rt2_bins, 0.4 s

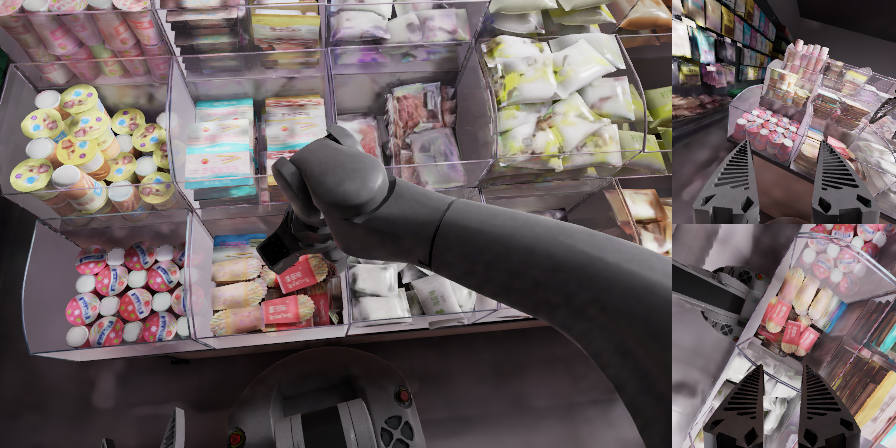R 429 -68 260, 8 -4 -100, 91 40 6, 68. L 215 271 231, 93 2 -36, 14 -94 30, 119. Base. Camera 196 -15 948, 38 -12 -92, -23 -97 3

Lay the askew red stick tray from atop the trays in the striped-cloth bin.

0 138 154 71 130 125 94 121 128 128 128 128 128 128 2 128 128 128
